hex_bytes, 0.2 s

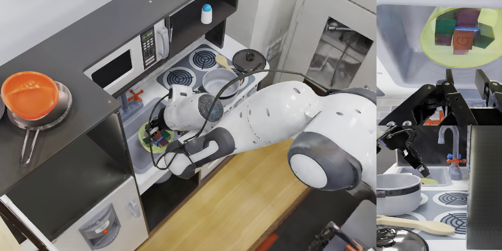R -113 1011 702, -49 78 40, -65 -2 -76, 35. Camera 1031, 0 82 57, 100 0 0

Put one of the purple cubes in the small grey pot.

81F80A85C8017F48049C9
